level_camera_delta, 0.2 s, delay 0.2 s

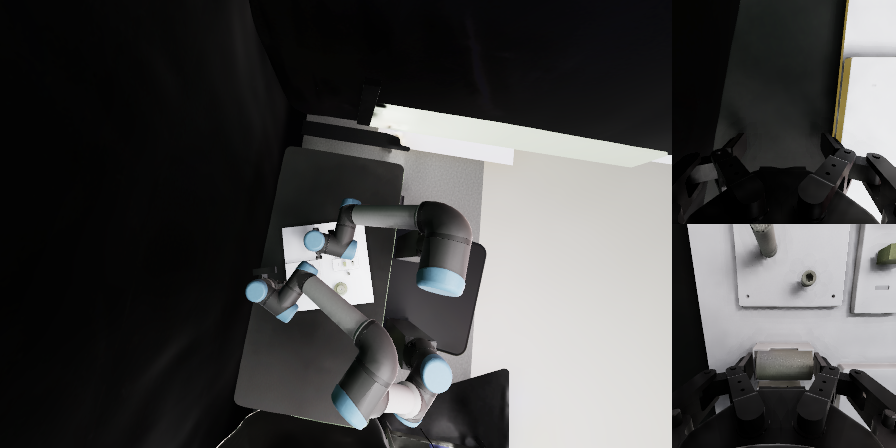R -77 1261 92, 0 100 2, 12 2 -99, 64. L -277 1276 -90, 0 100 0, 99 0 12, 85. Camera 1293, 0 99 15, 100 0 0

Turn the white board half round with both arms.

R501500500500500500460 L505501501500500500500
